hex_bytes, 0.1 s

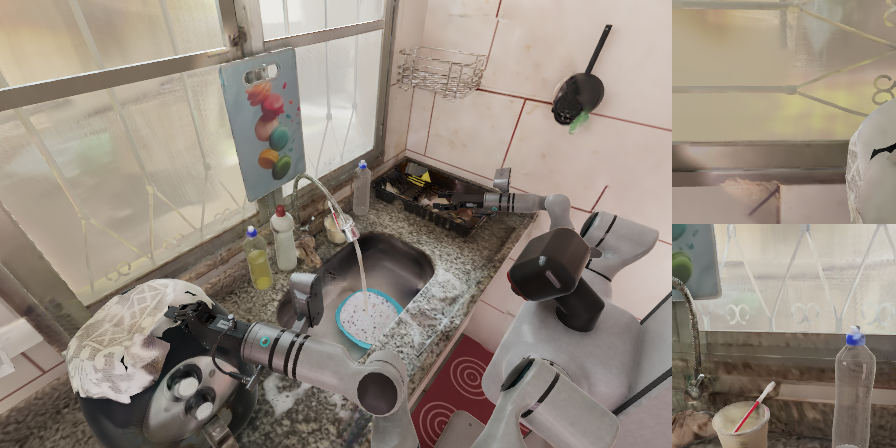R 344 624 883, -86 27 44, 46 1 89, 64. L -245 425 297, -94 5 34, 4 100 -2, 8. Camera 819, 0 63 77, 100 0 0

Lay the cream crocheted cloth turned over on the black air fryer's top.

8008008008008008000007FB807801800800800FFF
